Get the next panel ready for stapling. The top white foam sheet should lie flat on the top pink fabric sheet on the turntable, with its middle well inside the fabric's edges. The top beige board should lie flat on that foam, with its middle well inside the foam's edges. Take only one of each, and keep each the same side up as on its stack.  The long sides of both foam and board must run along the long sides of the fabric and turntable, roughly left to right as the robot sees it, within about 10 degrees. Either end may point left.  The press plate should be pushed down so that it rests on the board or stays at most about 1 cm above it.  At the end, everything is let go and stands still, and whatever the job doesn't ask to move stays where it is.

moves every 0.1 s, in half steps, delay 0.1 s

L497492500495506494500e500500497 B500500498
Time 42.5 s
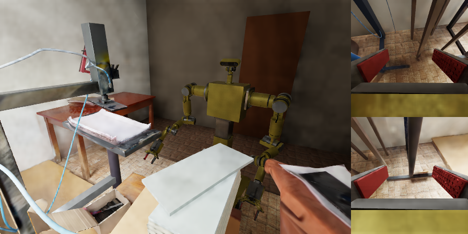C520 R438721563451566443424499565085e525666676 L602725432453568444423500564084e697666536 E500530

R503504500 L485462497478520480500e504500486
R503504500 L472430497459536464500e506498476
L463402500445548452500e508498470
L459378503435550447500e510496465
L464364510431546446500e510496463
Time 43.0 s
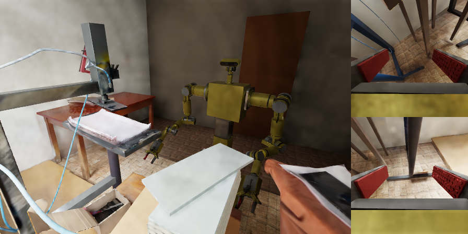C520 R438721564451566443424500565084e525666676 L597710433456562435453546575084e699665532 E500530

L466358518433540451500e510496465
L475370521443532459500e508496470
L484396521456522469500e506496476
L490434513473512483500e503498485
L494474505489504496500e502498493
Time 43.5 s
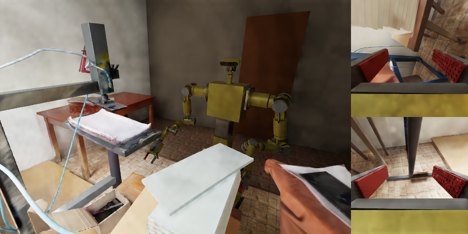C520 R438721564451566443424500565084e525666676 L591679437455542421500588547084e701664524 E500530

L496492501
L497494500
L499496498
L499494498
L497494500
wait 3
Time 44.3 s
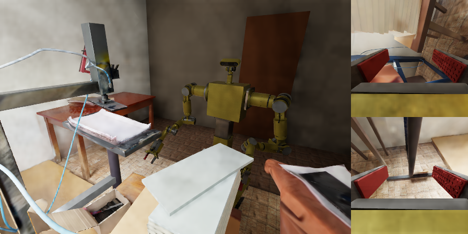C520 R438721564451566443424500565084e525666676 L591676437455540420502590543084e699664523 E500530

hold
L469424500484504500500e472500482
L417252512449512501500e411492444
L435306513460510502500e433492457
L447274534455506509500e421482452
L465256542451502507500e412476448
L479368528475504508500e453486472
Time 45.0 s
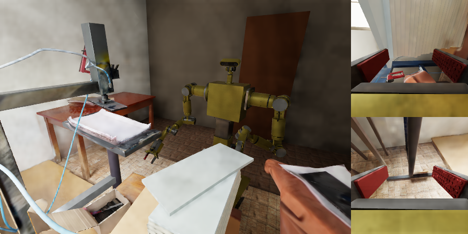C520 R438721564451566443424500565084e525666676 L576624442450507414502600506084e684662513 E500530

L495476507
hold
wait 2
L495500488500500500476
L489500478500500500476
L488498476500500500483
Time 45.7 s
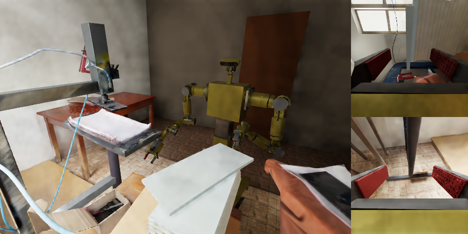C520 R438721564451566443424500565084e526666677 L574614442449500414501600500068e678660509 E500530

L488498476e487500506
L489496475500500500505e486502509
L492498478
L490500479501498502476
L488498476500498500476
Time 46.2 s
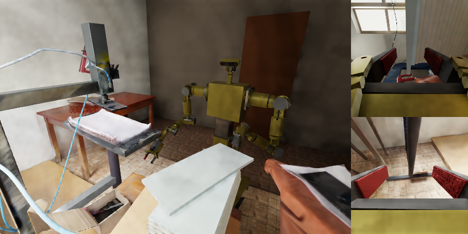C520 R438721564451566443424500565084e526666677 L571614436449501414501600500055e676659508 E500530

L488496476500500500484
L489498475
L489498475
L490498479
L495498491500500500466
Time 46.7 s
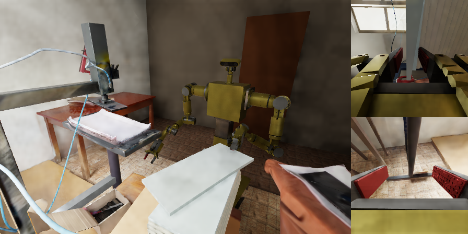C520 R438721564451566443424500565084e526666677 L568613430449501414500600501033e674657505 E500530

L499500498500500500466
L500500500500500500478
hold
hold
hold
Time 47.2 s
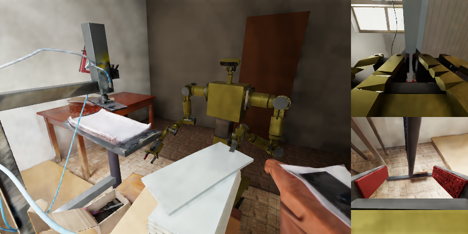C520 R438721564451566443424500565084e526666677 L567612429449500414500600501004e673657504 E500530

L500488500
L500476500
L500472500
L500472500
L500472500
L500476500
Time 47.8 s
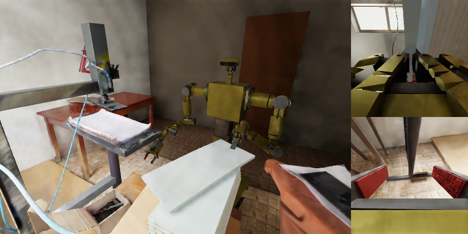C520 R438721564451566443424500565084e526666677 L568607428449501414500600501004e670655503 E500530

L500476500
L498472501
L498470501
L500470500
L500472500e485484482
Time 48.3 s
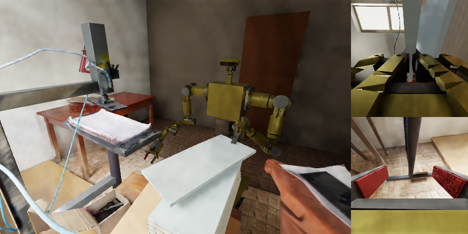C520 R438721564451566443424500565084e526666677 L568600428449501414500600501004e666653500 E500530

L500476500e489486483
L498474501
L498472501
L500472500
L500470500
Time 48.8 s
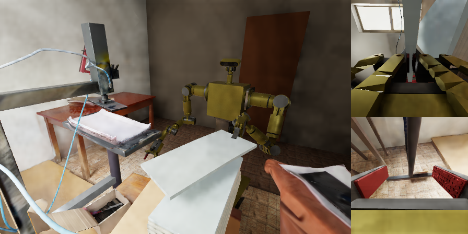C520 R438721564451566443424500565084e526666677 L567593428449501414500600501004e662649497 E500530

L500470500
L500476500
L500488500
hold
hold
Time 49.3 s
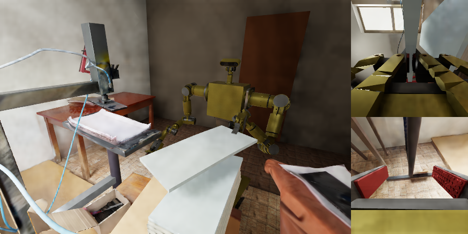C520 R438721564451566443424500565084e526666677 L567588429449501414500600501004e658646496 E500530

hold
B501495496
B502490492
B503486489
B504483487
B505482486
B505482485
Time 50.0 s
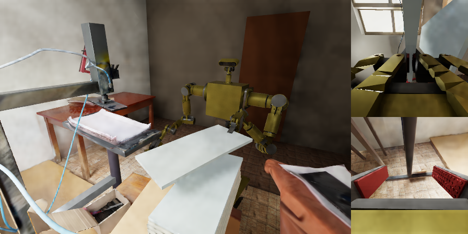C520 R434721569450566444425500566084e524666680 L562588431448501415500600501004e654646497 E500530

B505482484
B504482484
B504482484
B504482484
B505482485
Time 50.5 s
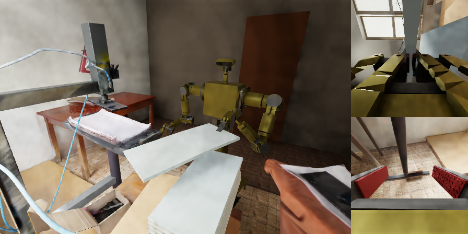C520 R428721578448566446428500569084e521666686 L550588436445501417500600501004e644646498 E500530

B505482485
B505482485
B505482485
B504482485
B504482484
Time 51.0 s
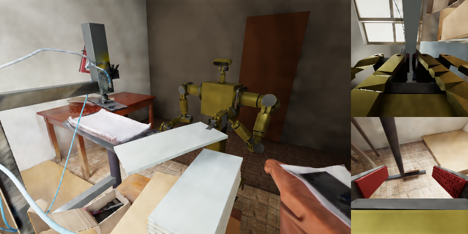C520 R421721588446566448430500572084e519666692 L538588441442501419500600501004e635646500 E500530

B504482484
B505482485
B505482485
B505482485
B505482484
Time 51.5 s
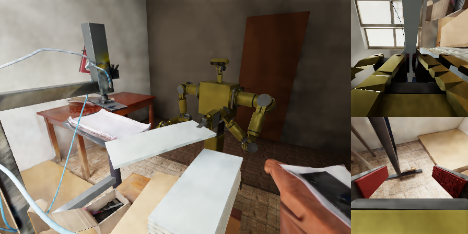C520 R415721597444566450433500574084e517666698 L527588447439501421500600501004e626646502 E500530

B505482484
B504482484
B504482484
B504482485
B505482485
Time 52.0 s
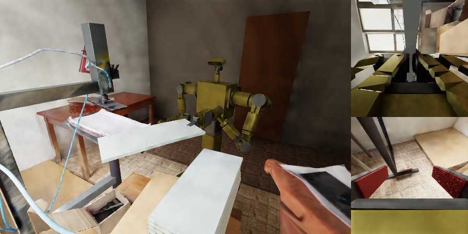C520 R410721607442566452436500577084e515666704 L516588453436501423500600501004e617646504 E500530

B505482485
B505482485
B505482485
B505482484
B504482484
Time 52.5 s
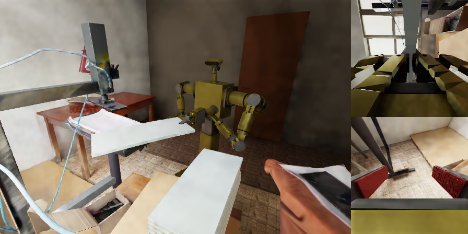C520 R405721617441566454438500579084e513666710 L505588459433501426500600501004e607646507 E500530

B504482484
B504482485
B504482485
B504482485
B504482485
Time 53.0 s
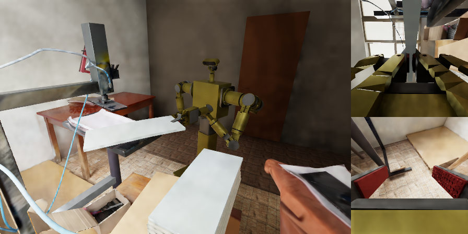C520 R400721628439566456441500581084e511666717 L494588466430501428500600501004e598646510 E500530

B504482484
B504482484
B504482484
B504482485
B504482485
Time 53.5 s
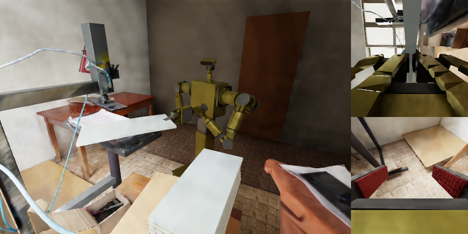C520 R395721638437566458444500583084e510666723 L483588473428501431500600501004e589646513 E500530

B504482485
B503482485
B503482484
B503482484
B503482484
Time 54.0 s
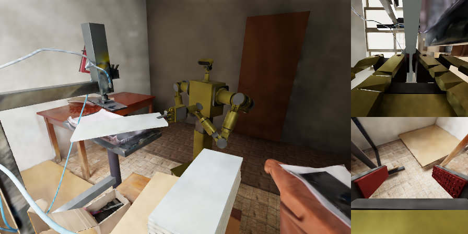C520 R391721649436566461447500585084e509666729 L473588481425501433500600501004e581646517 E500530

B502487489
B501491493
hold
hold
hold
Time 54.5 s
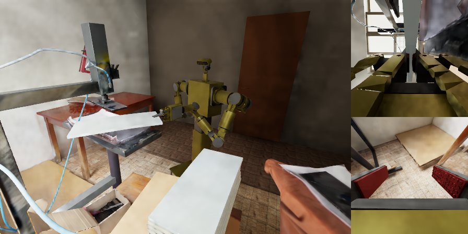C520 R389721656435566462449500586084e508666733 L467588486424501435500600501004e575646519 E500530

hold
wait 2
L495498492e497500501
L487494471498502496496e496498502
L480488444497506493496e494498506
L480482420497506493496e493496508
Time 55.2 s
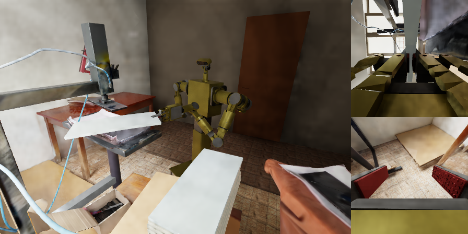C520 R389721656435566462449500586084e508666734 L465587481423502436503600499004e575646520 E500530

L489478405498506496496e491496511
L497472400498506503496e492498514
L510468398498504508496e492498514
L520472409498502508496e492498514
L524476428498500511496e495500513
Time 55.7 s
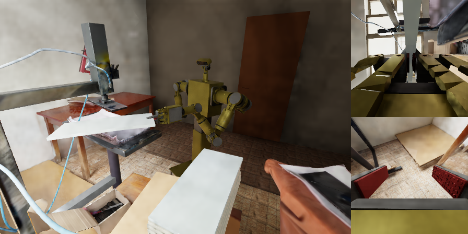C520 R389721656435566462449500586084e508666734 L463580457419499442502600495004e573645523 E500530

L518488455500500507496e498502508
L509498482e499500502
L502500497
hold
hold
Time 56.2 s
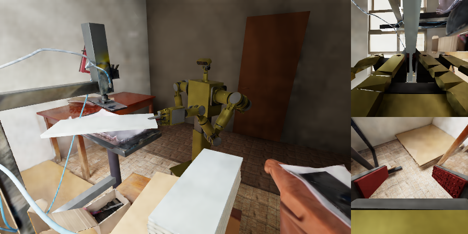C520 R389721656435566462449500586084e508666734 L466577448419496441498600495004e572645524 E500530

hold
Le504502498
L496506502500504500496e510502492
L494510506501510498496e516504484
L493514508501512498496e522502476
L493514512499516497496e527504470
L492518516500520496496e533502464
L495516520502520497496e538500460
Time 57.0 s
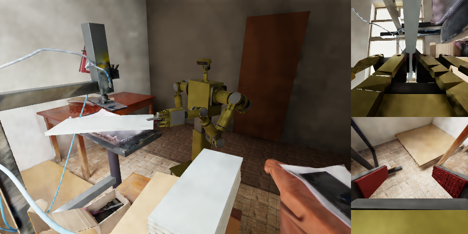C520 R389721656435566462450500586084e508666734 L464580452412497452499600496004e577646518 E500530

L496516526500522496496e542498457
L500514531499524497496e545498457
L504510535501524498496e547496456
L509508540499524497496e547492456
L512504542499524497496e546488458
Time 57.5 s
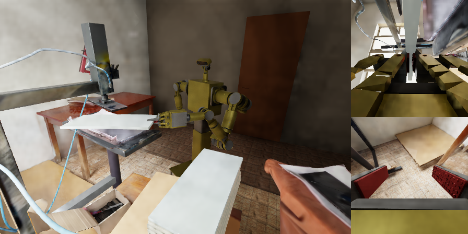C520 R389721656435566462450500586084e508666734 L463584461404500473501600497004e588645507 E500530

L514502543502522497496e544486461
L515500544501522498496e540486464
L516498543498520499496e539486470
L516498535499516497496e533486473
L514498532501514498496e527488479
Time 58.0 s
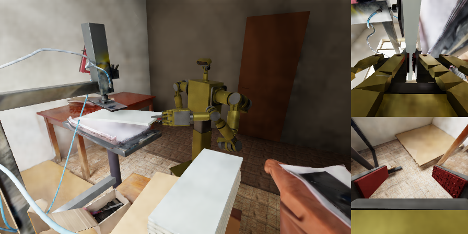C520 R389721656435566462450499586084e508666734 L467583473400502494502600497004e599641498 E500530

L512498523500510500496e520492486
L508502514e512496491
L502502504e505498496
hold
hold
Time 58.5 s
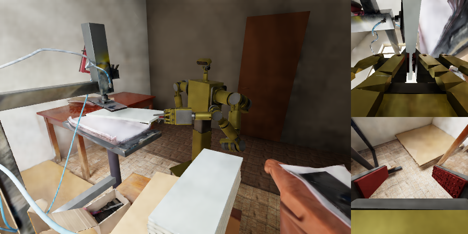C520 R389721656435566462450499586084e508666734 L469583477400502500502600496004e602639494 E500530

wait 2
L490502505501504498496e497492493
L461506519501512498496e485482486
L430510531502518501496e469472481
L408514536502522501496e457462479
L401516534503520499496e450450475
L401512525504516500496e450444475
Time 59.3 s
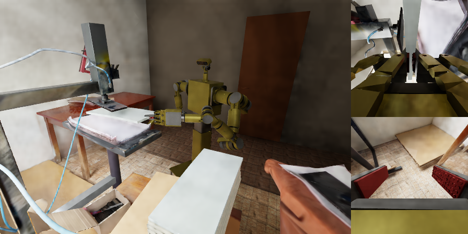C520 R389721656435566462450500586084e508666734 L453586484401502515501600498004e596632490 E500530

L408514510504512500496e453442477
L424512494504506500496e460446481
L445510486e470458487
L468508488e484474492
L489500496e495490497
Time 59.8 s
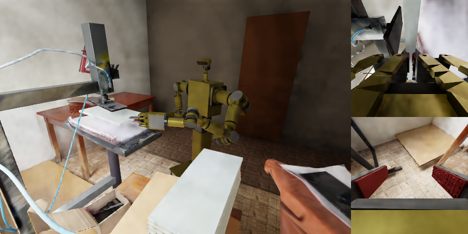C520 R389721656435566462450500586084e508666734 L433589484402500522501600500004e586620485 E500530

hold
hold
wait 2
L497512498499498497496
L492524498498498496496
L491528499496500495496
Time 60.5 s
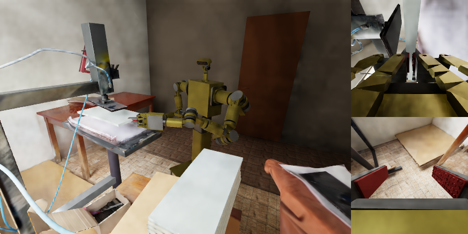C520 R389721656435566462450500586084e508666734 L431590484402501521501600500004e585618485 E500530

L489528498
L490526497498498496496
L491526499496498495496
L491526499
L492526498498500496496
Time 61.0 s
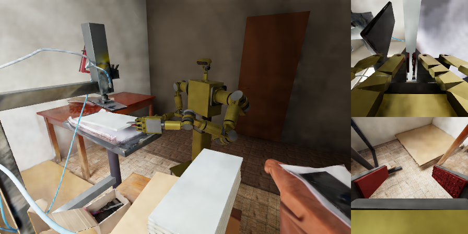C520 R389721656435566462450500586084e508666734 L429597484402506520505600497004e583617485 E500530

L497516498499500486518
L500506500503500476518
L504506498497500475521
L505504496492500474510
L507506497492500474512
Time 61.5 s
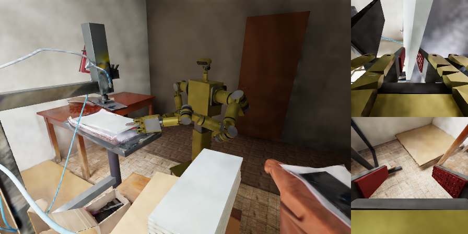C520 R389721656435566462450500586084e508666734 L428602484405523521523597496024e581609483 E500530

L505504499492500474509
L514502497497500486506
L522494494
L527502493
L527500493
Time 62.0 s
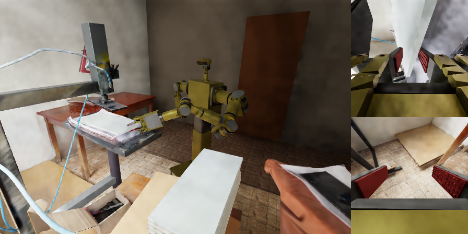C520 R389721657435566462450500586084e508666734 L432603483409537520537593492033e580600480 E500530

L523500493e514516497
L520500493e512516500
L520500493
L518500497
L514502497
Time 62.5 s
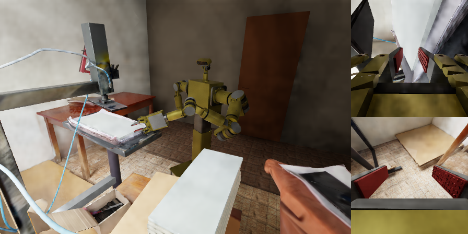C520 R389721657435566463450500586084e508666734 L438603482409537520536593492033e584603479 E500530

L514502497
L511490497500500500519
L507476497500500500519
L505472499500500500514
L505472499
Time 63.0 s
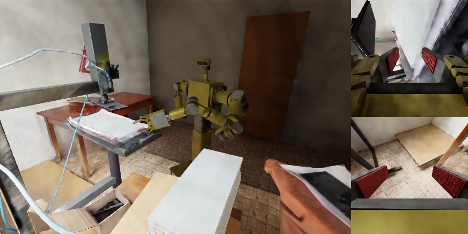C520 R389721657435566463450500586084e508666734 L441600481409538520537593492050e587602477 E500530

L504480498
L501490498
Le495506504
Le495508504
hold
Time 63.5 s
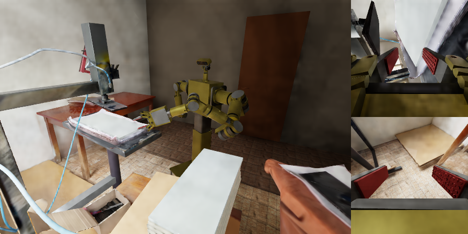C520 R389721656435566462450500586084e508666734 L442596481409537520537593492051e586601477 E500530

hold
hold
L502500504501498498500e496506502
L509500512503496495500e486522512
L520496514504492493500e476540525
L532496501510484492500e470554535
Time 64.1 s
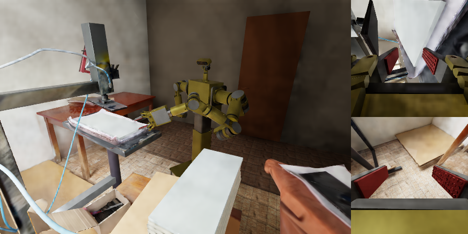C520 R389721656435566462450500586084e508666734 L443596482410540518540592495051e584604480 E500530

L547500477517472491500e465564547
L563508449521462492500e465568554
L576520431526454492500e468566558
L580530429530454492500e474556555
L573532441526462495500e481542544
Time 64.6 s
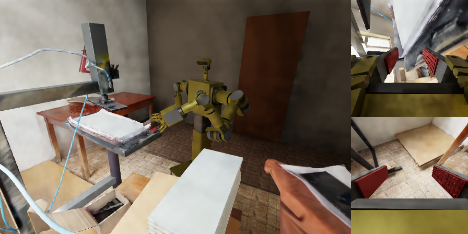C520 R389721657435566462450500586084e508666734 L460599470412548496545585527051e576620492 E500530

L547524465517476499500e490528529
L516510489507492500500e497512512
hold
hold
hold
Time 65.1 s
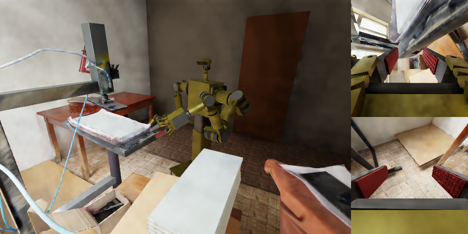C520 R389721657435566462450500586084e508666734 L468603463414550488541581542051e573625498 E500530

hold
L501512498501498498500e501504503
L499540497505492491500e499510509
L500578493508482484500e499518513
L503608490509476477500e499526521
L511628493509470473500e499530525
L519638495509464470500e499534530
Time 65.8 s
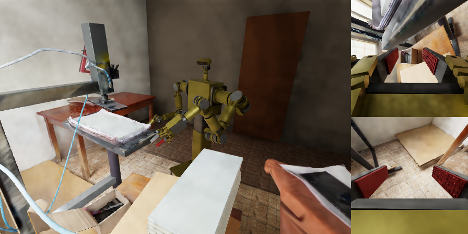C520 R389721656435566462450500586084e508666734 L470622461424562478544572554051e573629501 E500530

L526638499505462473500e500538535
L533628503498460476500e501542540
L538616511496460479500e502540543
L536596517491462483500e503538541
L535574519487466490500e505536543
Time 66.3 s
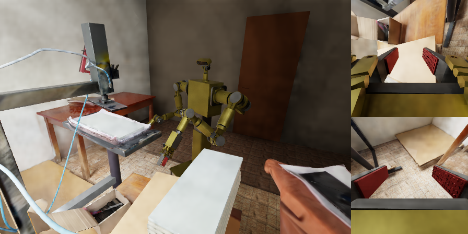C520 R389721656435566462450500586084e508666734 L478655460454576454533563570051e574639511 E500530

L531556523484470495500e508534542
L524538526485476498500e505528538
L518524525487482502500e505522531
L511514521489486503500e505516524
L506508513495492501500e502508513
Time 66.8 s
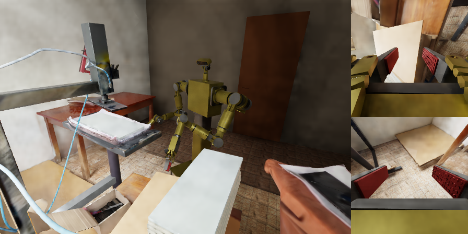C520 R389721656435566462450500586084e508666734 L485666466469570435517571568051e575647520 E500530

L501504505e501504505
hold
hold
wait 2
L503508499494498499500e503504502
L504524498483492497500e505508508
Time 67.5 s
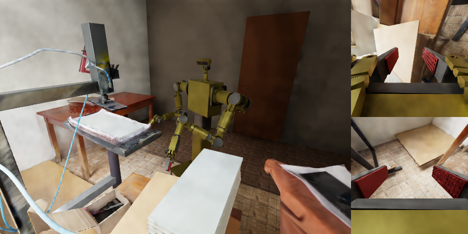C520 R389721656435566462450500586084e508666734 L486667467471568433515573567051e575648522 E500530

L503536502470488496500e505512515
L499534509463492496500e508516519
L492524516463498499500e508514519
L492514516474500501500e504510512
L497506510491502499500e501504505
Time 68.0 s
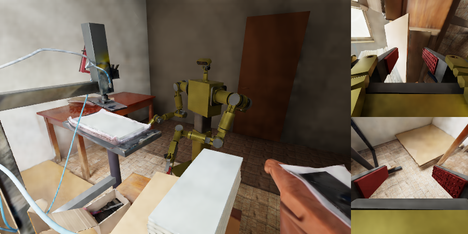C520 R389721656435566462450500586084e508666734 L486674469477546414512589545051e577651526 E500530

hold
hold
hold
hold
L497508489
L492512479
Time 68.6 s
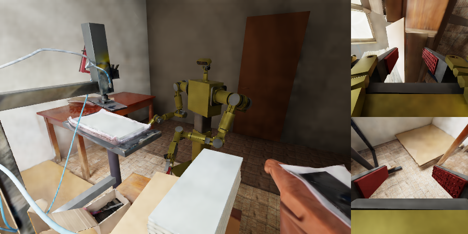C520 R389721656435566462450500586084e508666734 L485675470476544414512590543051e577651526 E500530

L492514479
L492514479
L495508485
L499510495
L500518500
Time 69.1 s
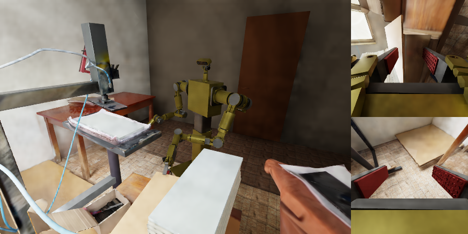C520 R389721656435566462450500586084e508666734 L483678465476544414512590543051e577651525 E500530

L502512501
L503504502
L514502508
L522502513
L524502514
